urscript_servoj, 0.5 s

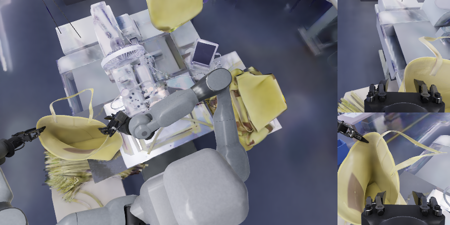R joints 40 74 -64 112 140 -11 51, 425 244 672, 44 63 -64, 68 -70 -22, 61. L joints 85 41 -13 -69 -108 24 53, 527 544 672, 49 -33 -80, -30 -93 20, 59. Camera 120 9 1594, 24 -10 -97, -39 -92 0
servoj([0.6953, 1.2951, -1.1152, 1.9554, 2.4358, -0.1937, 0.8890]) # right
rq_move(81) # right
servoj([1.4776, 0.7135, -0.2353, -1.1964, -1.8788, 0.4245, 0.9329]) # left
rq_move(88) # left

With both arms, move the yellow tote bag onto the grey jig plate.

servoj([0.6933, 1.2974, -1.1178, 1.9522, 2.4341, -0.1929, 0.8895]) # right
rq_move(131) # right
servoj([1.4864, 0.7323, -0.2126, -1.2033, -1.9128, 0.4017, 0.9335]) # left
rq_move(136) # left
